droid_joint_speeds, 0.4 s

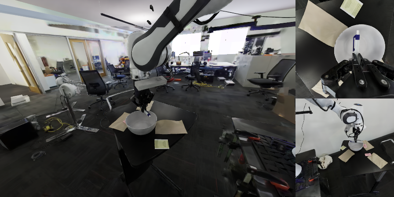R joints 16 32 -15 -101 10 131 31, 656 34 117, -3 0 -100, 57 82 -1, 9. Camera 415 450 401, 42 -81 -42, -90 -44 -5

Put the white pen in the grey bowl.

[0.02, 0.02, 0.02, -0.03, 0.01, 0.07, 0.02, 1.00]
